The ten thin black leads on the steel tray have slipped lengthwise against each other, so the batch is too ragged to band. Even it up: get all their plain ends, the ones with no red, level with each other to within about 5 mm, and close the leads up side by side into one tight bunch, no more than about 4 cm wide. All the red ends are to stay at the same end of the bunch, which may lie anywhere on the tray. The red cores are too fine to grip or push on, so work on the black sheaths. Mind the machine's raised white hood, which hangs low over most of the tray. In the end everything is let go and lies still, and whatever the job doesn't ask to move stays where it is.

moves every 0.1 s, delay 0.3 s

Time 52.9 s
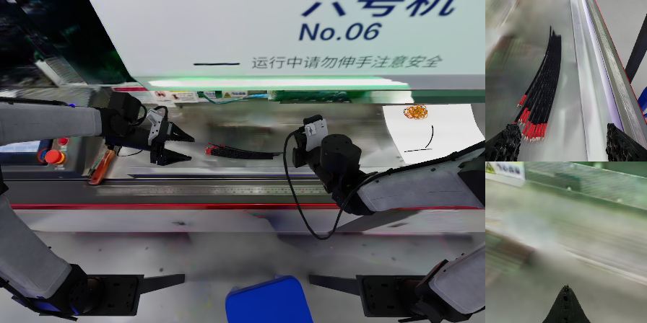C562 R543625336470536588594494534000 L468623320593538499498502400058

L500504499
L500504499
L500504499
R500504503 L509506500
R499506506500499500500 L518507502499501501500
R499511510 L531509503499503502500
R499515512500497500500 L542511503498504502500
R497510509500497501500 L533509504499502503500
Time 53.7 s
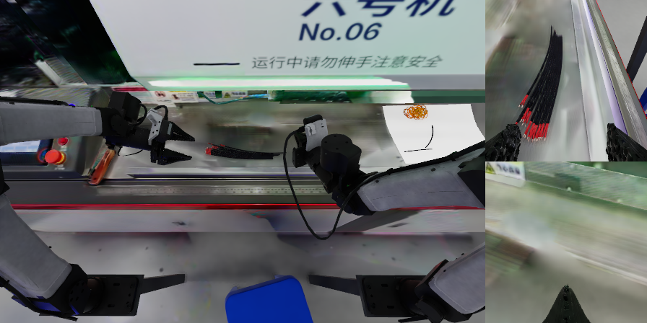C562 R543625336470536588594494534000 L469623320593537500498503400058

R495507509502495502500 L532509507500501503500
R491506510503494502500 L533510510500500503500
R491506508502494502500 L527510510500499503500
R492508507502494502500 L532513508500500504500
